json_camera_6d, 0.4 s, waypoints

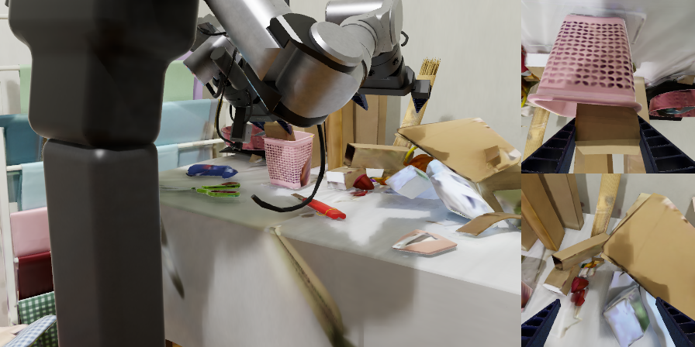R 271 -139 1223, 34 37 86, 91 9 -40, 103. L 42 -101 1403, 46 56 69, -80 -8 59, 60. Camera 350, 0 -97 -22
{"right": {"position": [0.271, -0.139, 1.223], "rotation": [0.227, -0.924, 0.308, 0.913, 0.092, -0.398], "gripper": 0.103}, "left": {"position": [0.042, -0.101, 1.403], "rotation": [-0.384, 0.827, -0.411, -0.801, -0.076, 0.594], "gripper": 0.060}}

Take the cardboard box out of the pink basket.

{"right": {"position": [0.271, -0.139, 1.223], "rotation": [0.227, -0.924, 0.308, 0.913, 0.092, -0.398], "gripper": 0.103}, "left": {"position": [0.042, -0.151, 1.388], "rotation": [-0.384, 0.827, -0.411, -0.800, -0.075, 0.595], "gripper": 0.019}}
